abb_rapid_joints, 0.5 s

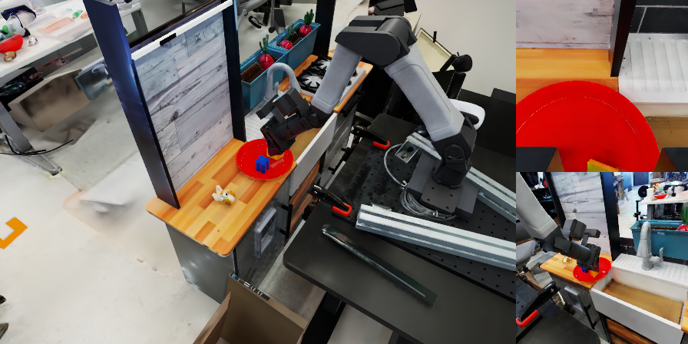R joints 0 139 62 29 0 0, 467 2 135, 67 0 -74, 0 -100 0, 24. Camera 90 680 880, 37 -57 -74, -84 -54 0
MoveAbsJ [0.3,138.8,62.5,28.6,0.1,0.2], vmax, fine, tool0;
g_MoveTo 23.9;

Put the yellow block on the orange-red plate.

MoveAbsJ [0.6,141.2,63.6,31.6,0.3,0.4], vmax, fine, tool0;
g_MoveTo 13.7;
